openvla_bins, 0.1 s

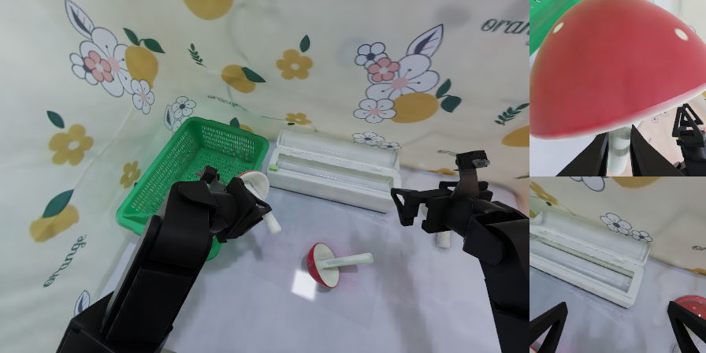R 307 27 465, -10 -36 93, 99 -13 6, 99. L -3 68 463, 68 12 72, 55 -73 -40, 19. Base. Camera 610, -1 -51 -86

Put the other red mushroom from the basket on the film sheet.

128 128 128 128 128 128 253 140 141 138 128 137 144 0 128 128 128
